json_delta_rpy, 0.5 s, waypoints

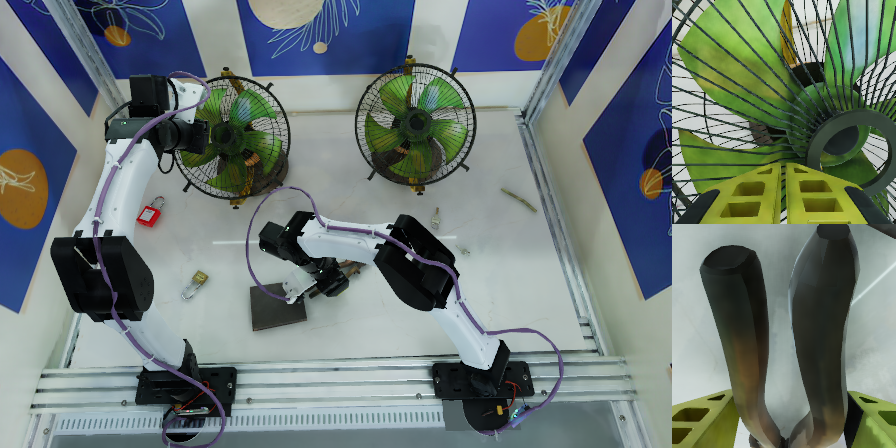R 237 2 21, 14 -27 -95, 85 53 -2, 50. L 475 275 253, 67 -19 -72, -26 -96 0, 0. Camera -178 -13 962, 51 0 -86, -2 -100 -2

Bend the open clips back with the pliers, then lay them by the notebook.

{"right": {"position": {"x": 4.8, "y": -2.9, "z": 46.9}, "rotation": {"roll": 3.9, "pitch": 0.9, "yaw": 0.5}, "grip": 0.10}, "left": {"position": {"x": 1.2, "y": 0.9, "z": -10.0}, "rotation": {"roll": 0.8, "pitch": 1.7, "yaw": 0.7}}}
